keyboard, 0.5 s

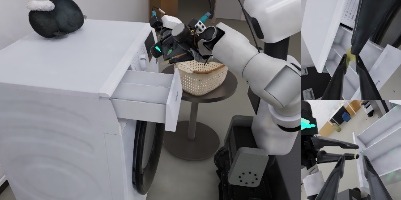R 49 300 690, -19 14 -97, -74 64 23, 28. L 56 303 663, -73 56 39, 67 68 30, 14. Camera 1190, 0 56 83, 100 0 0

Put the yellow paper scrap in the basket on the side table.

R> f1 s7 L> x4
